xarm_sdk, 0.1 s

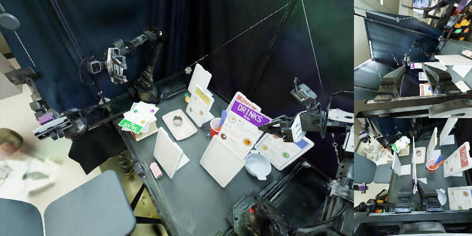R 94 -252 373, -23 75 -62, 96 7 -27, 2. L -174 222 417, -4 -99 13, -27 -11 -96, 46. Camera -306 -332 772, 37 53 -77, 82 -58 0
right.set_servo_cartesian([93.8, -252.1, 372.8, -156.9, -47.3, 76.7])
right.set_gripper_position(21)
left.set_servo_cartesian([-174.4, 221.9, 416.9, -82.5, -15.0, 175.8])
left.set_gripper_position(631)

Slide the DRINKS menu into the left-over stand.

right.set_servo_cartesian([92.3, -257.5, 364.7, -155.2, -49.3, 74.6])
right.set_gripper_position(0)
left.set_servo_cartesian([-174.6, 221.9, 416.7, -82.5, -15.1, 175.8])
left.set_gripper_position(635)
